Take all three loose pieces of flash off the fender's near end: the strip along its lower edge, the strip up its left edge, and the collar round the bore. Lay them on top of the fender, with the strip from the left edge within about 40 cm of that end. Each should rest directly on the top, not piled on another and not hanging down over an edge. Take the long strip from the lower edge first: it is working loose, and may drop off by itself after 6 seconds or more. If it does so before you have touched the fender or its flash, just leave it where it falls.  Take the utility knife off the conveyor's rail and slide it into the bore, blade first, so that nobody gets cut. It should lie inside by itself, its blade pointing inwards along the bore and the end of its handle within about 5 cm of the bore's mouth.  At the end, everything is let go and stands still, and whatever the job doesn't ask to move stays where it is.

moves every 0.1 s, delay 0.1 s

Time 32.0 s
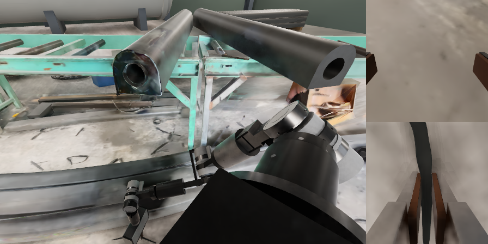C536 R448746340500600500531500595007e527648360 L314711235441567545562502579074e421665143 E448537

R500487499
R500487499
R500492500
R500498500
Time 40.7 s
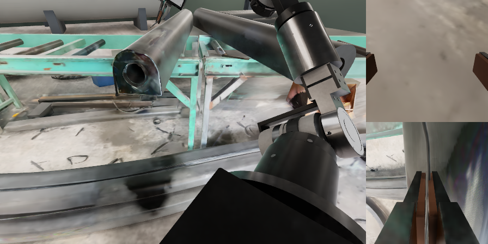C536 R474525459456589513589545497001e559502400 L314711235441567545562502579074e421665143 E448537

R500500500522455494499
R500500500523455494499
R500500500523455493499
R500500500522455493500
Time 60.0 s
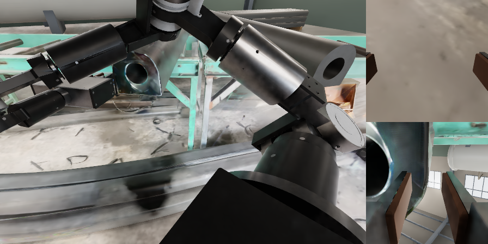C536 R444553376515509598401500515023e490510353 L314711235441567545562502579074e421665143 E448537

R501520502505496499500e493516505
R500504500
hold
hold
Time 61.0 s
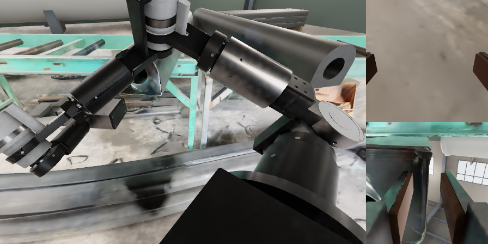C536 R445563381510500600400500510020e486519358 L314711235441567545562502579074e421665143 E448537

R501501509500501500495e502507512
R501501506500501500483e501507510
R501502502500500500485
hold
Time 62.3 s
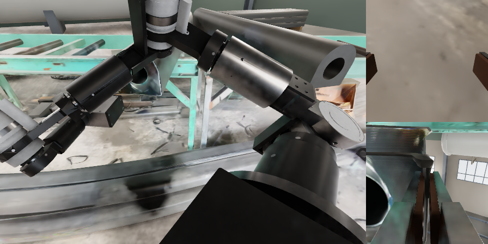C536 R445559378511499599401500511003e486519357 L314711235441567545562502579074e421665143 E448537

R500498499
hold
hold
R500495500498501500498e503495499
R500481501492505500498e510481495
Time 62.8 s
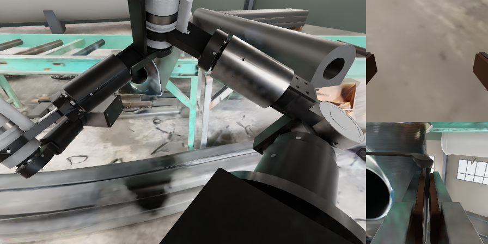C536 R445558377511500599401500511003e487516356 L314711235441567545562502579074e421665143 E448537

R500463499484508501498e519465490
R500448494478508504498e528453485
R500438485473505507498e536448480
R499431473469499509498e541448476
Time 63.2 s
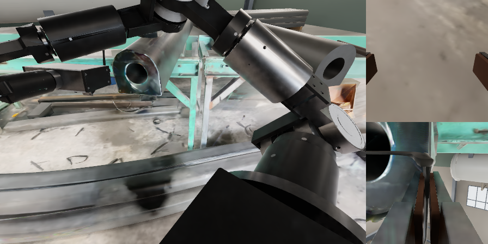C536 R444541375520528594402502520003e496502351 L314711235441567545562502579074e421665143 E448537

R498429464470493512498e543452474
R498432461474490513498e541460474
R499443464480489512498e533471478
R500463476489492508498e521483487
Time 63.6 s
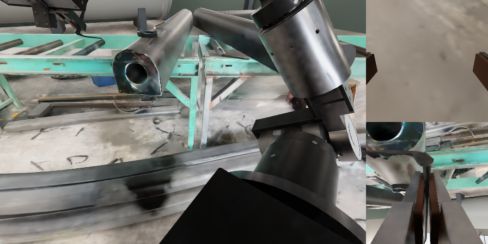C536 R443513360503566575401493510003e512484341 L314711235441567545562502579074e421665143 E448537

R501485491496497503498e508494494
R501498498
hold
hold
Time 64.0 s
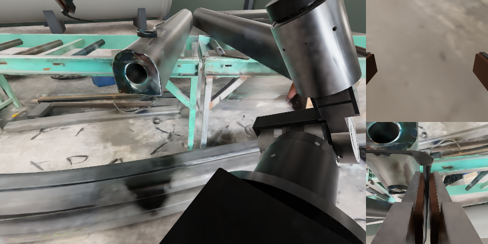C536 R443507355496571570401489505003e517480339 L314711235441567545562502579074e421665143 E448537

hold
R503504511496501499498e502501510
R512517536483501496498e510504539
R523533561468501494498e520510571
R532543574460501495498e530519588
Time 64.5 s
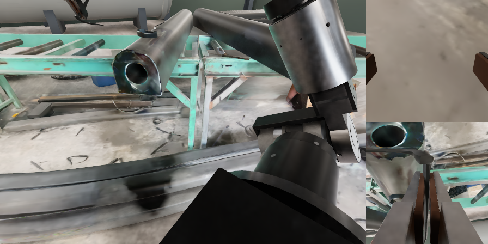C536 R447512366499583556400494508003e520482350 L314711235441567545561502579074e421665143 E448537

R537545571459501499498e537527588
R534538558465502502498e536529572
R523524536478502502498e524521544
R509510514492501500498e509509516
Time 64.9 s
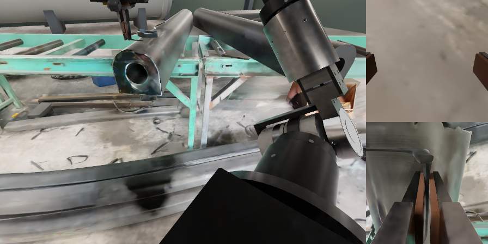C536 R461528391500600506401499510003e533491381 L314711235441567545562502579074e421665143 E448537

R502502503
hold
hold
hold
R500501500500500500516
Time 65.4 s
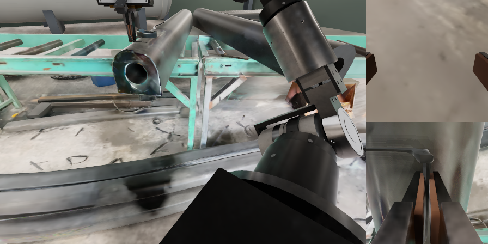C536 R462529393500600502401500511003e535493384 L314711235441567545562502579074e421665143 E448537

R500501500500500500516
R500500500500500500507
hold
hold
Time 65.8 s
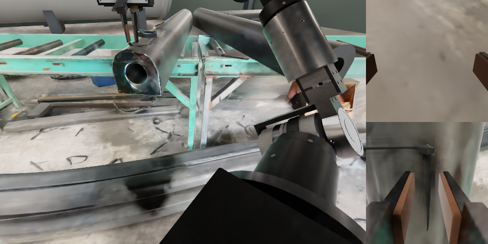C536 R462530393500600502401500511018e535493384 L314711235441567545562502579074e421665143 E448537

hold
R500494500
R500488500
R500486500501500500508
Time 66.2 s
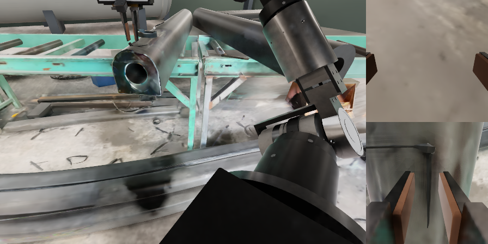C536 R462528393500600502401500511018e534493383 L314711235441567545562502579074e421665143 E448537

R500486500503500500508
R499492499
R499492499502500500507
R500488500504500500507
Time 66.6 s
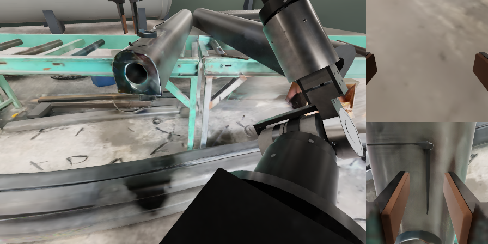C536 R462523393500600505401500511028e532490379 L314711235441567545562502579074e421665143 E448537

R500491500
R500491500503499500507
R500488501504500499507
R500492500
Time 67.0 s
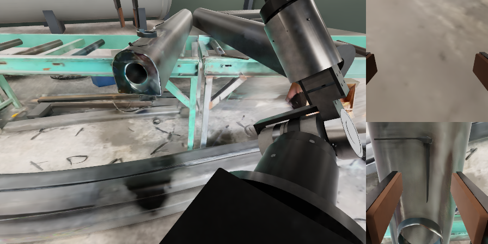C536 R462519394501599510401500511038e531488376 L314711235441567545562502579074e421665143 E448537

R500492499503500500508
R500488500505499500508
R500491500503499500500
R500497500
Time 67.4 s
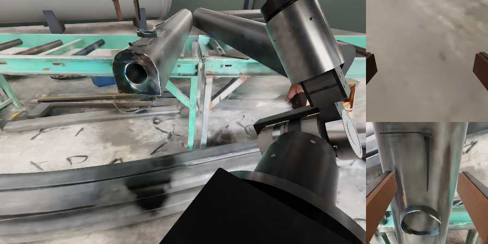C536 R462515394501599515401500510046e530486372 L314711235441567545562502579074e421665143 E448537

hold
hold
hold
R502500504500502500500e502500501
R507501515501507501500e508499505
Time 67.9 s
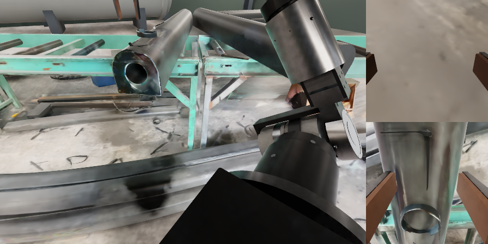C536 R462514394501599515401500511046e530486372 L314711235441567545562502579074e421665143 E448537

R515501530501513503500e517499511
R525502544502518504500e525499515
R534504556502523505500e532499518
R544506565501527506500e538500520
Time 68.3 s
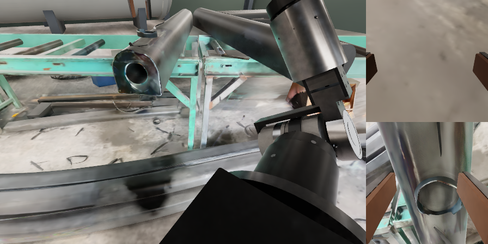C536 R470515409500598518406494532046e538486376 L314711235441567545562502579074e421665143 E448537

R555509571501531506500e543502521
R565513574501534506500e547504521
R573518573501535507500e550506520
R580523570501535507500e553508519
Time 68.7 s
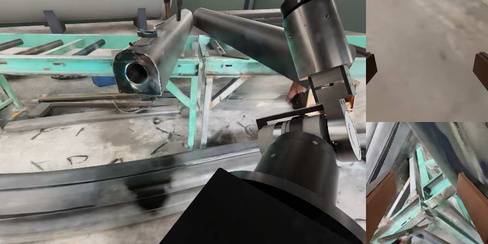C536 R495520439500598520432485572046e556487385 L314711235441567545561502579074e421665143 E448537

R586528565500536506500e551510516
R589533558498536505500e548512514
R589536550498534504500e546514512
R586537541499531504500e544514509
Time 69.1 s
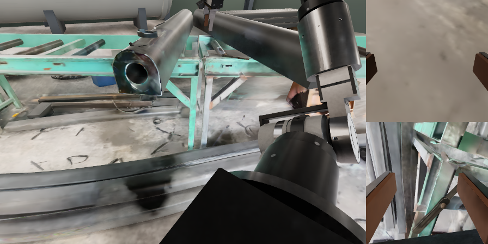C536 R531533466502598519480482596046e577491391 L314711235441567545562502579074e421665143 E448537

R579537532499528504500e541514506
R569535523498524503500e533513505
R557530516498519502500e525511504
R542522510499514501500e518509502
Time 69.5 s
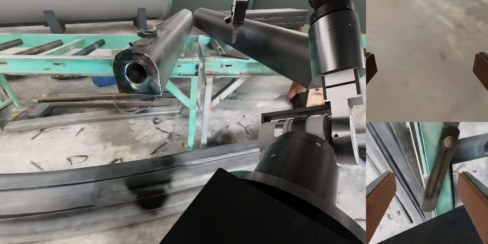C536 R563548479504599516519483597046e592497394 L314711235441567545562502579074e421665143 E448537

R524513505499509500500e510505501
R509505501499503500500e503502501
R501501500
hold
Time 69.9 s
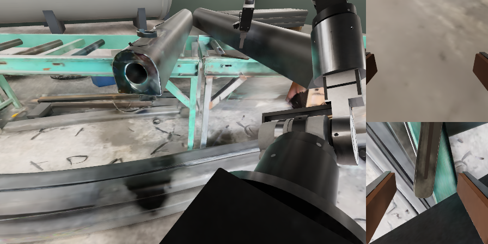C536 R572552481505599514529485594046e597499394 L314711235441567545562502579074e421665143 E448537

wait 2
R503505500
R505510500
R506512500501499500500
R506512500
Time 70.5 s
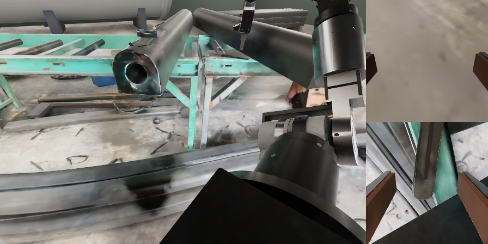C536 R573555481505599515529484595046e599499394 L314711235441567545562502579074e421665143 E448537

R506511500500499500500
R506511500
R506512500500498500500
R506512500
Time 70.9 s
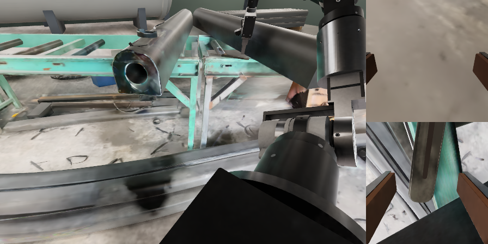C536 R576560481505599515527484595046e603501393 L314711235441567545562502579074e421665143 E448537

R505511500
R504510500500499500500
R503510500
R502509500
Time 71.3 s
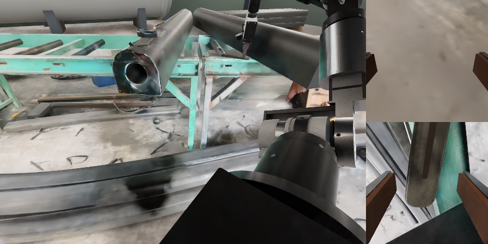C536 R578565481505599515525484595046e606502393 L314711235441567545562502579074e421665143 E448537

R501509500
R500509500
R500505500
R500501500500500500460
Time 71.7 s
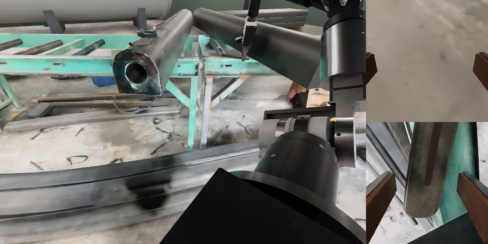C536 R578568481504599515525484596046e607503393 L314711235441567545562502579074e421665143 E448537

R500500500500500500460
R500500500500500500473
R500500500500500500473
R500500500500500500473
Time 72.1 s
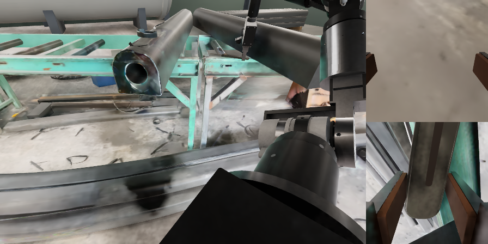C536 R578568481504599515525484596028e607503393 L314711235441567545562502579074e421665143 E448537

R498495501501500500490
R497490501503500500490
R496488501503500499490
R495488501503500499490
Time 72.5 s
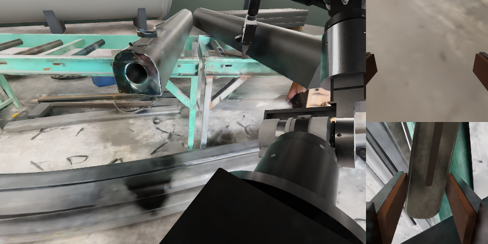C536 R577566481505598518524481595028e607502392 L314711235441567545562502579074e421665143 E448537

R495488502503501499490
R496488501503501500490
R498493501
R499498500
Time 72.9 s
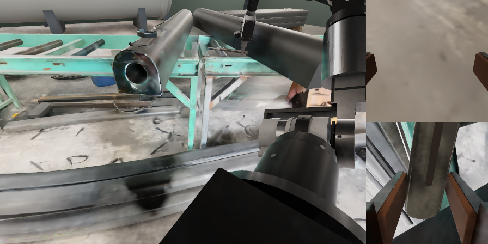C536 R575561482506597522525477594028e606500390 L314711235441567545562502579074e421665143 E448537

hold
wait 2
R492499496500499502490e501500499
R472496483499498507490e507500496
R447489465498497513490e513501492
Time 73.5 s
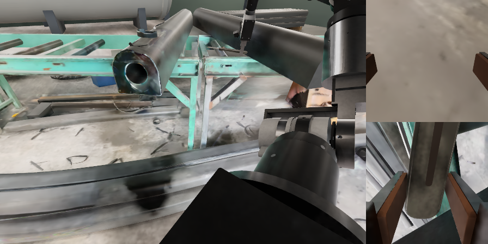C536 R572561480503598522525478594028e607499389 L314711235441567545562502579074e421665143 E448537

R429478447497495517490e519502489
R421465429497493519490e523503486
R423454412498491519490e525504484
R435448400500490517490e526505483
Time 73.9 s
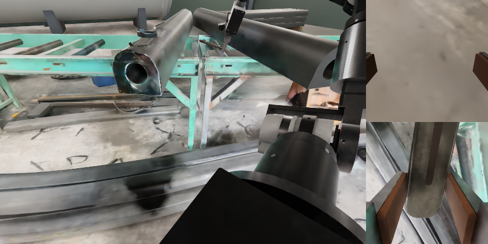C536 R541549454477596517521488597028e615500384 L314711235441567545562502579074e421665143 E448537

R452449396502490515490e526506483
R470455400503490512490e523507484
R484466413504492509490e519506487
R494477434504494506490e514505490
